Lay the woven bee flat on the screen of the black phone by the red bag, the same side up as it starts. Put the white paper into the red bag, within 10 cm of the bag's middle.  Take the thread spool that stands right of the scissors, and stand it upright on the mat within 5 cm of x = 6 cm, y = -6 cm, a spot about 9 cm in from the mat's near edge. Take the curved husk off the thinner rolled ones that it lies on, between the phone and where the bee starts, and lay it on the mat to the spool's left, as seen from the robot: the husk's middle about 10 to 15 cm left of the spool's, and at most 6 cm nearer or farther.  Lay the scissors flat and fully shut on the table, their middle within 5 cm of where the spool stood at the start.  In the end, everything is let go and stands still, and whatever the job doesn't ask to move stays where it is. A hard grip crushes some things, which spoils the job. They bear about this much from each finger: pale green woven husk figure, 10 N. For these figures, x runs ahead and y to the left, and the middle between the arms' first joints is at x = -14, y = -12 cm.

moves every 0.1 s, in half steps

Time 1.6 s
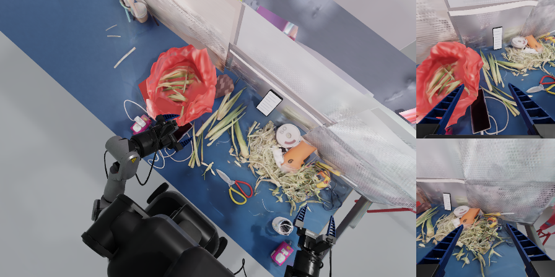C582 R615751211541528587590502457103e531741115 L483754296570557543554497416102e413744213

L507502502e502502503
L528506503495502494500e511506511
L559512507492506486500e523510523
L589516507489508483500e534514534
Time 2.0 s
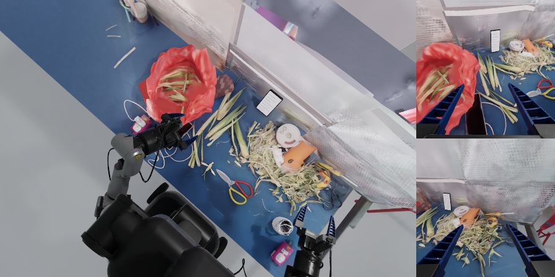C582 R615751211541528587590502457103e531741115 L491756297574555539552491415102e417745217

L618520502488512481500e546514543
L645524494485516481500e557514550
L665528480484520482500e566512558
L681530465483524485500e572506560
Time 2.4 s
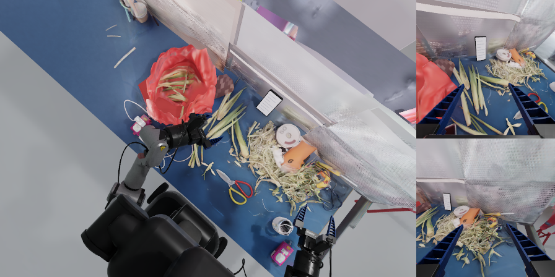C582 R615751211541528587590502457103e531741115 L521761295584548525540475412102e428748227

L686532449485526491500e579500562
L685534431490528497500e582494560
L678538419497528502500e586486558
L662544412502528506500e585480553
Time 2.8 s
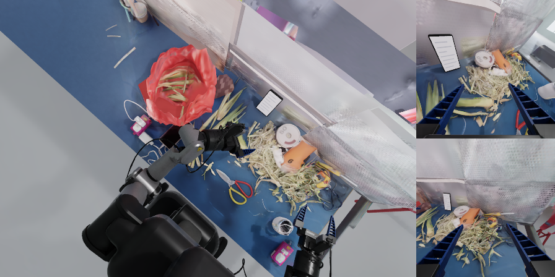C582 R615751211541528587590502457103e531741115 L557770282588548506523470408102e445746238

L641548410509528511500e582472550
L618550420514526515500e580468544
L595550436520524515500e575464541
L573548453522520516500e567462534
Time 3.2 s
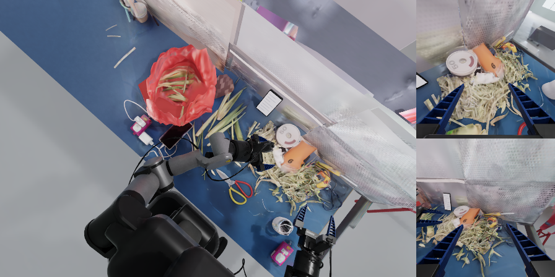C582 R615751211541528587590502457103e531741115 L580780267583556497509481402102e460740247

L555544470524516514500e559464527
L540538489524512512500e549466520
L527530499521510511500e538472516
L518520504516508508500e529478511
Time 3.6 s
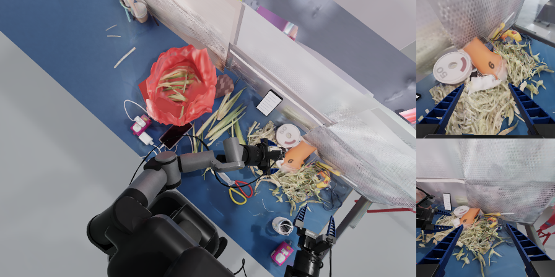C582 R615751211541528587590502457103e531741115 L587788265577563499502497400102e469734251

L512508503511504504500e517486505
L504504499e507496502
hold
hold
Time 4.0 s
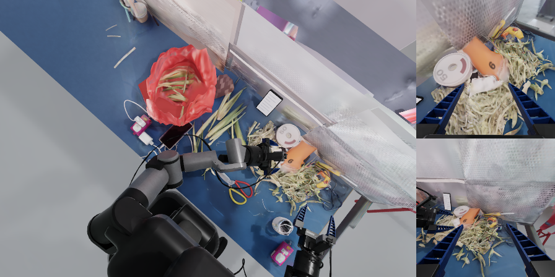C582 R615751211541528587590502457103e531741115 L588788266576564501501500400102e471732252

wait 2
L506506498
L512512499500502497500
L512514496
L509516498
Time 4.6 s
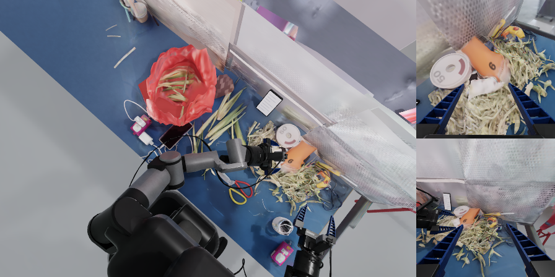C582 R615751211541528587590502457103e531741115 L590791265577564500500500400102e473732251

L510512497500502500500e516482510
L509510498e514480515
L504508505
L504508502
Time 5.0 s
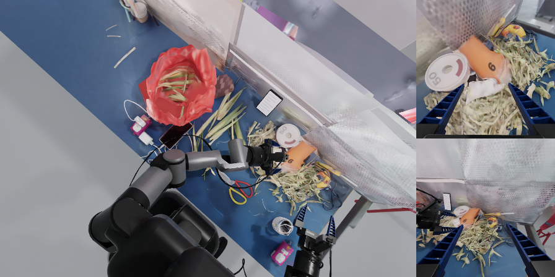C582 R615751211541528587590502457103e531741115 L591793265577564500500500400102e476729252

L504508499
L505508496
L504508499500502500500
L506506498e512486506
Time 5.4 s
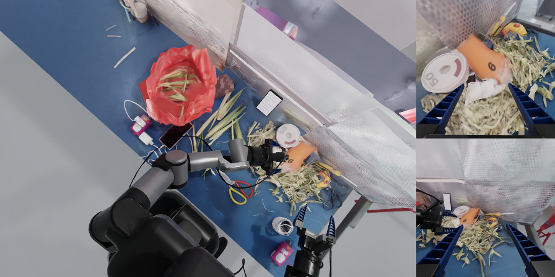C582 R615751211541528587590502457103e531741115 L592794265577563499499500400102e477728251

L506506498e512486506
L504508502
L502508503
L506506498
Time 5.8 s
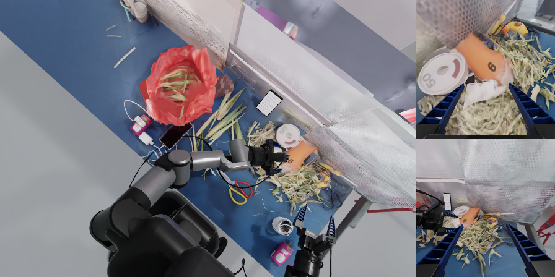C582 R615751211541528587590502457103e531741115 L593796265577564499499501400102e480727251

L506508498
L506508498
L504506499
hold
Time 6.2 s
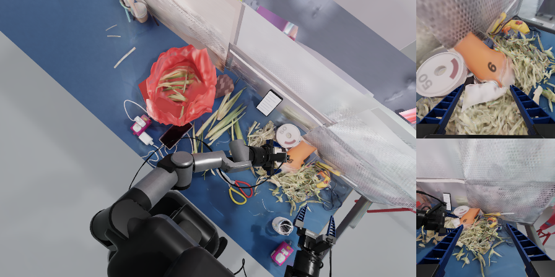C582 R615751211541528587590502457103e531741115 L594797265577564499499501400102e482726250

Le504492505
Le502492506
L498500504
hold
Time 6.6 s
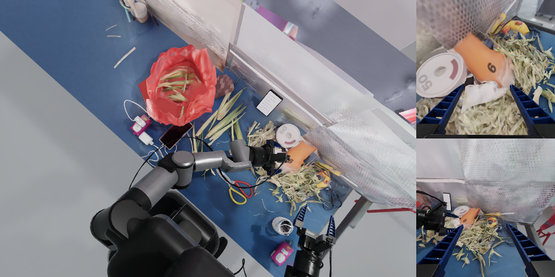C582 R615751211541528587590502457103e531741115 L594797265577563499499501400102e482725251

hold
hold
hold
hold
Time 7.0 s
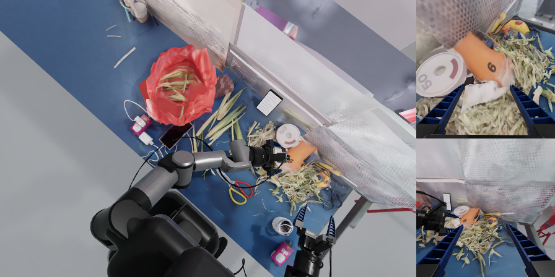C582 R615751211541528587590502457103e531741115 L594797265577564499499501400102e482725251

hold
L500500500500502500495
L500500500500502500495
L500502503500500500492
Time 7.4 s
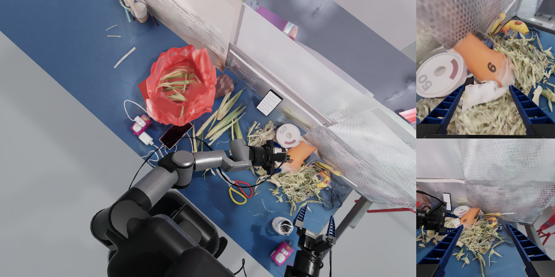C582 R615751211541528587590502457103e531741115 L594797265577564499498501400096e482725251

L500500500500500500492
L500500497500500500492
L500500497500502500492
L499502498500500500492
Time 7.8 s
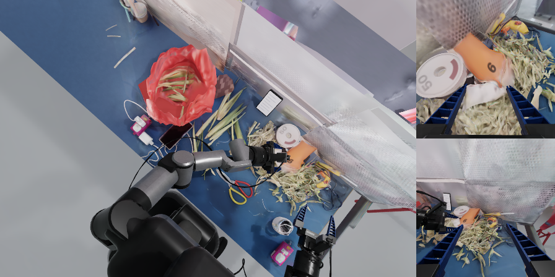C582 R615751211541528587590502457103e531741115 L594797265577563499498500400085e482725251

L500500500500500500492
L502500499500502500492
L498500501500500500495
L502498499500498500495
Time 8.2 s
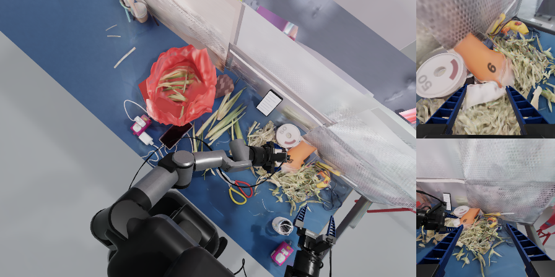C582 R615751211541528587590502457103e531741115 L594797265577563499498500400084e482725251

L488496501500500500506
L478490502
L478492502
L483486501
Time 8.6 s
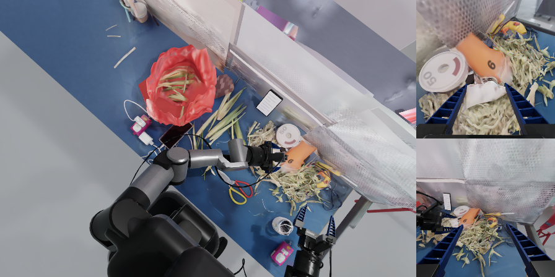C582 R615751211541528587590502457103e531741115 L591795265577563499498500400084e477726254

L483480501
L482474504
L484474502
L484474502
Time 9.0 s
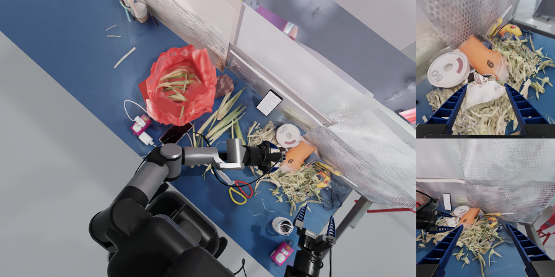C582 R615751211541528587590502457103e531741115 L588790265577564498498500400084e471727258

L485480504
L488478504e482492519
L488474504e483490521
L491476502
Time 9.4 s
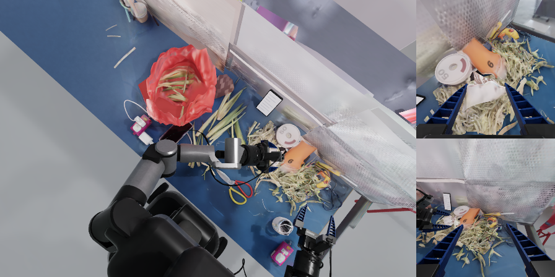C582 R615751211541528587590502457103e531741115 L585786265577563498498500400084e467726261

L496488501
L497496502
L498498504
hold
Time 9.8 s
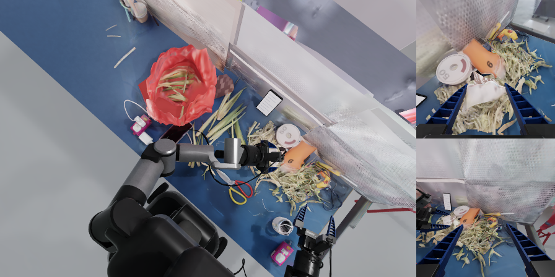C582 R615751211541528587590502457103e531741115 L585785265577563498498500400084e467726262

hold
hold
hold
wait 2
L496500508500498500500e497498502
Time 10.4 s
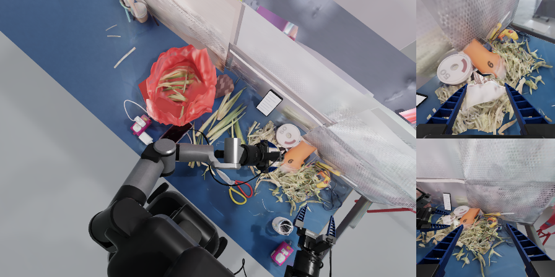C582 R615751211541528587590502457103e531741115 L585785265577563499498500400084e466726263

L482496532498492504500e487492513
L459492565495486507500e473484527
L440484595492478509500e458474540
L418476620491470512500e446462547
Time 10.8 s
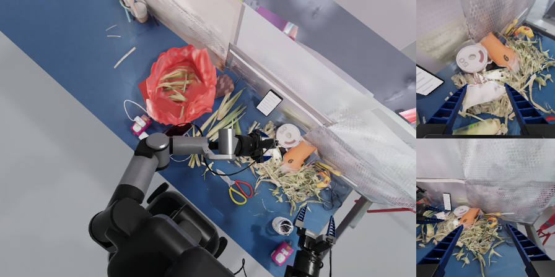C582 R615751211541528587590502457103e531741115 L575783280573568506512496401084e459722268

L403464632493466513500e435452553
L386452640493462513500e427442552
L372440638493458513500e419432548
L359430631493456513500e412422541
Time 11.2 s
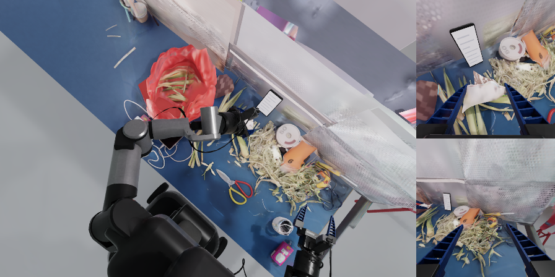C582 R615751211541528587590502457103e531741115 L549773309562576521541492409084e444709278

L352420619493456513500e411416532
L346414605494454512500e411410519
L347408587496454511500e412408508
L351410566499458511500e419410497
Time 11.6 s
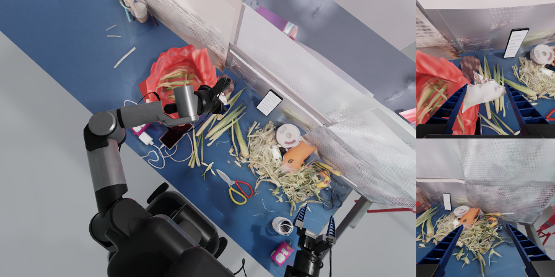C582 R615751211541528587590502457103e531741115 L517755329545582535569493428084e426691282

L361414550500460510500e427416488
L373422536500462510500e438422482
L389430523502466509500e447432478
L410442512502474506500e457446478
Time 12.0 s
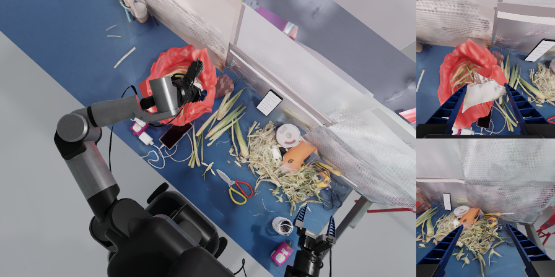C582 R615751211541528587590502457103e531741115 L492740336528584546586498449084e414676279

L435460505501482504500e470460481
L460478501500488503500e484476490
L486492498e495492497
hold
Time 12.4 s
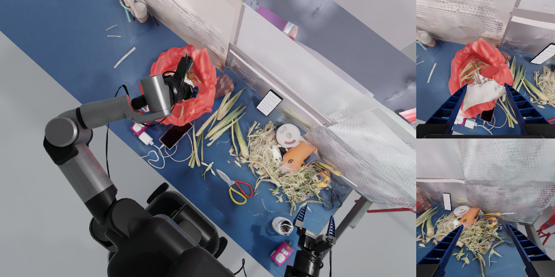C582 R615751211541528587590502457103e531741115 L485735336524585548590500456084e410671276

hold
L500504497
hold
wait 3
L506512508500502500500e505510503
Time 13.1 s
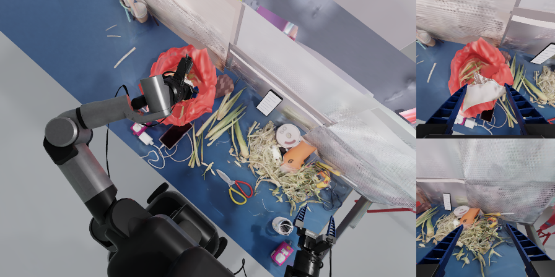C582 R615751211541528587590502457103e531741115 L485736336524585548590500456084e410673276

L516542530500506497500e513538510
L519586556502506493500e518574514
L503634566501504492500e519604508
L470678562e513624495
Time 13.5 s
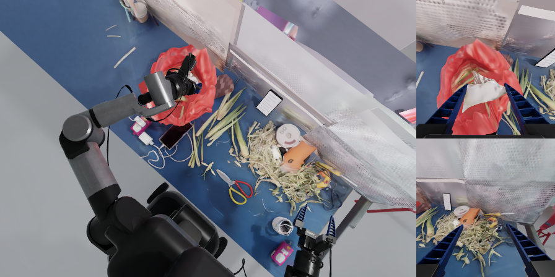C582 R615751211541528587590502457103e531741115 L488756348530582548587497451084e413688278

L429702545497494502500e507630477
L401704519496490508500e499622463
L396674497496490508500e494596459
L423614489495494507500e493558468
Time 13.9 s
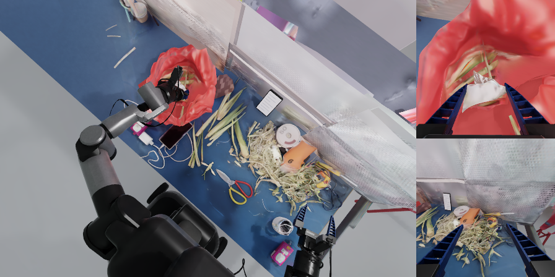C582 R615751211541528587590502457103e531741115 L471793351525585547589499455084e414709272

L464546493e497522487
L494506502
hold
hold
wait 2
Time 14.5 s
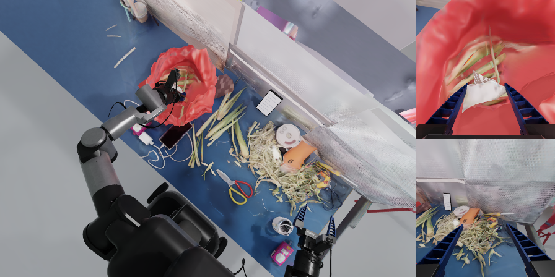C582 R615751211541528587590502457103e531741115 L468796351524585547590500456084e414712271

L500498500503500500518
L500498500502500499518
L500500500500500500511
hold
